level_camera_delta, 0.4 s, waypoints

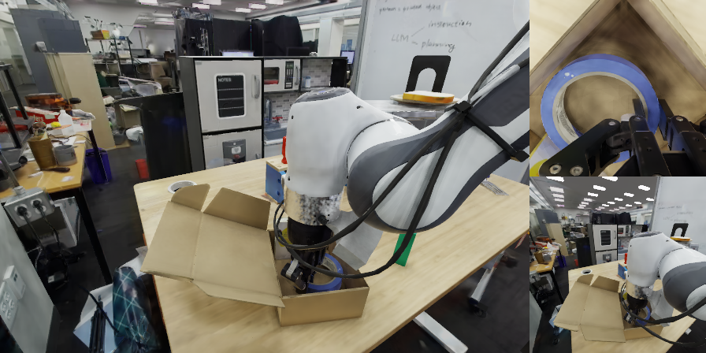R 82 394 334, 2 100 -1, -61 1 -80, 15. Camera 422, 1 45 89, 100 -2 0

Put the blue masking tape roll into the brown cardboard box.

R498505500501501503485
